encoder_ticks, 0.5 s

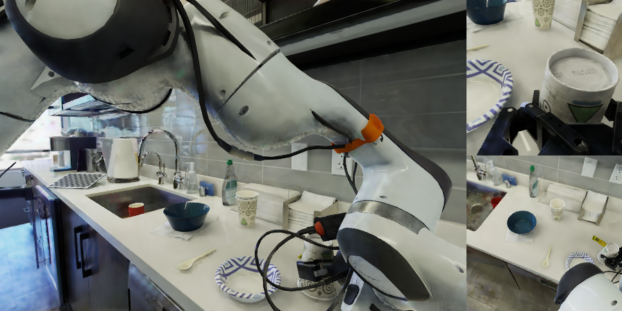R joints -33 41 -10 -96 70 98 42, 611 -229 54, 46 78 -42, 87 -50 1, 72. Camera 107 -435 359, 73 67 -10, 68 -74 0
1676,2509,1937,954,2847,3160,2530,72

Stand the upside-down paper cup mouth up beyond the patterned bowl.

1783,2387,1907,910,2694,3274,2616,71
